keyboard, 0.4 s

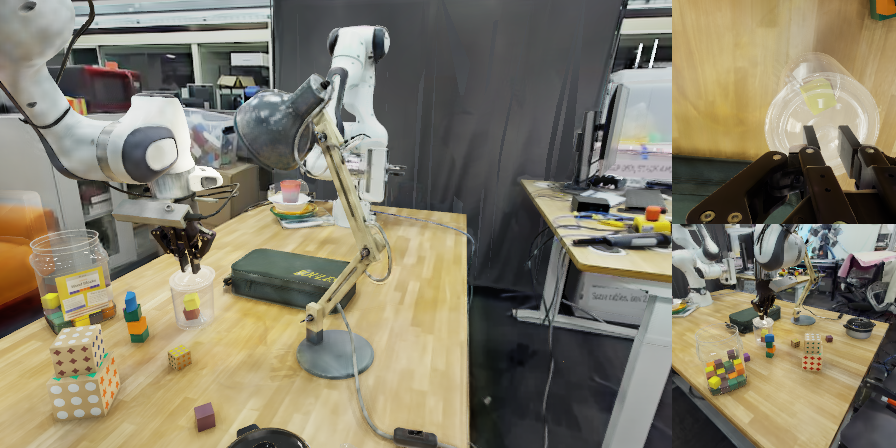R -300 342 759, 2 99 15, -97 -1 24, 20. Camera 479, 0 31 95, 100 -2 0

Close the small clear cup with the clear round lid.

> r1 s1 x20
